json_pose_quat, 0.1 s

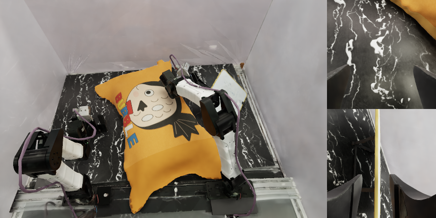R 447 -244 163, 53 -81 -25, -32 -46 83, 40. L 352 312 51, 95 -3 -32, 0 -100 8, 89. Camera -166 -36 882, 57 0 -82, -4 -100 -3
{"right": {"position": [0.447, -0.244, 0.163], "rotation": [0.518, 0.790, 0.015, 0.327], "gripper": 0.040}, "left": {"position": [0.352, 0.312, 0.051], "rotation": [0.035, 0.812, 0.022, 0.582], "gripper": 0.089}}

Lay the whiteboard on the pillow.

{"right": {"position": [0.446, -0.248, 0.159], "rotation": [0.516, 0.794, 0.015, 0.320]}}
